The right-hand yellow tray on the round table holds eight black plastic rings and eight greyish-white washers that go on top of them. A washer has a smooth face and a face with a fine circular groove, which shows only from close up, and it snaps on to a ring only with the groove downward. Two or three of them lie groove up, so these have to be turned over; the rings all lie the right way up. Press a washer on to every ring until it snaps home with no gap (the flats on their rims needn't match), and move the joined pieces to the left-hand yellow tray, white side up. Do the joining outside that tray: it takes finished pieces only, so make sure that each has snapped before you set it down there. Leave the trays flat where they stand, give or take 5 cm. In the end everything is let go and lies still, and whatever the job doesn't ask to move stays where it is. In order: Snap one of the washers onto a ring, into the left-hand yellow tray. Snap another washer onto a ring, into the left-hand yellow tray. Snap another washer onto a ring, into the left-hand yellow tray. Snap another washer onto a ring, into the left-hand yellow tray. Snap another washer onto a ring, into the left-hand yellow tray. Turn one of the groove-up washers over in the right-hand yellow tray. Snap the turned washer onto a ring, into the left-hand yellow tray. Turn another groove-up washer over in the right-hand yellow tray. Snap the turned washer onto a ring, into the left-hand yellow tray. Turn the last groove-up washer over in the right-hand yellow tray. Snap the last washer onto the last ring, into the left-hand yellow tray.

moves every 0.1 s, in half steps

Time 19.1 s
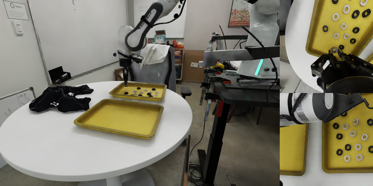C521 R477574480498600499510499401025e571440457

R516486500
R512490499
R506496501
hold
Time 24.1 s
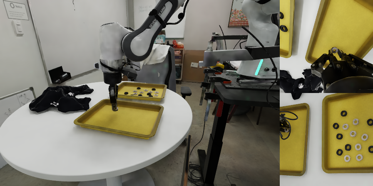C521 R470577399499600500510500400025e569448421

R493532478
R495528479
R496522482
R497518489
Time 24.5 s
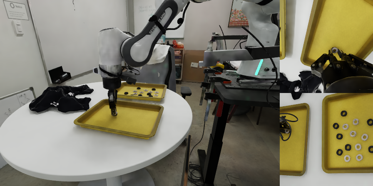C521 R470581396499600500510500400025e568453419

R497518494
R497518496
R499520497
R502516496
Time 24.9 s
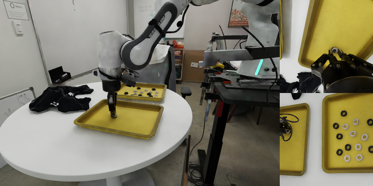C521 R469584396499600500510500400025e568456419

R501510498
R501510498
R503510499
R504510497
